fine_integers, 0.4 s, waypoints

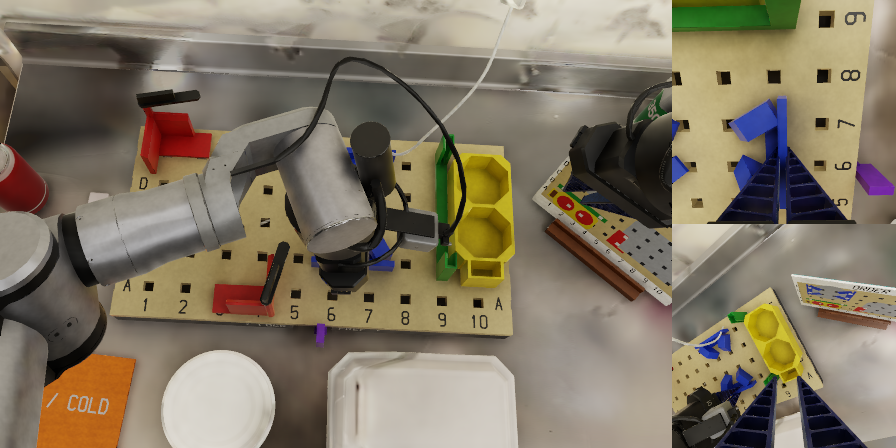R 426 -253 239, 32 11 -94, -44 -86 -25, 22. L 387 -25 54, 1 -21 -98, -100 -1 0, 8. Camera 149 13 857, 34 -2 -94, 5 -100 3
42567,-25340,23901,-28303,7257,-4308,2200,38738,-2453,5429,21208,-21007,2316,795

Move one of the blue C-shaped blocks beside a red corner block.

42567,-25356,23891,-28298,7253,-4321,2200,39050,-2417,9817,21412,-20816,2237,0
